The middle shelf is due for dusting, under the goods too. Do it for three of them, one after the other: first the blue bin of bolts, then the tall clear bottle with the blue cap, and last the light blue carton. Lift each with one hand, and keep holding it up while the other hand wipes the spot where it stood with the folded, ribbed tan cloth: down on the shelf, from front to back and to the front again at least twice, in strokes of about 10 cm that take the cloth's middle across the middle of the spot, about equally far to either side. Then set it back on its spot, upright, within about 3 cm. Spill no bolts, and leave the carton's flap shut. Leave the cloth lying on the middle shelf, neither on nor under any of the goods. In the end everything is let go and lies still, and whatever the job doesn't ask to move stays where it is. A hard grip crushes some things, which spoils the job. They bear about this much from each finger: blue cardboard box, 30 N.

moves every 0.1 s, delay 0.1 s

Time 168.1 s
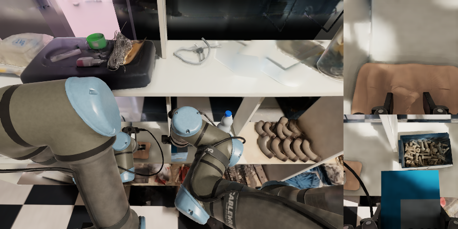C553 R507656330499595531600500502068 L454713351500594534600500500041

L557499516
L528499507
L507500501
hold
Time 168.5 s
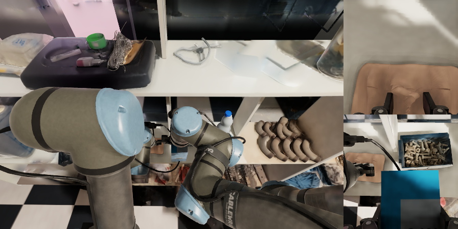C553 R507656330499595531600500502068 L468713355500594534600500500041

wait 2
L500501506
L500502513
L500503518
L501504517
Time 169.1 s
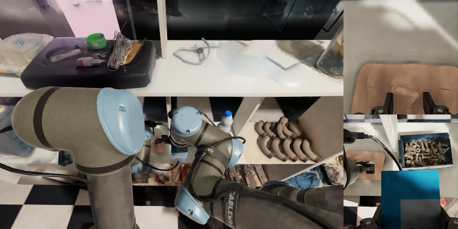C553 R507656330499595531600500502068 L468713359500594534600500500041

L501503516
L501503516
L500502516
L500503517
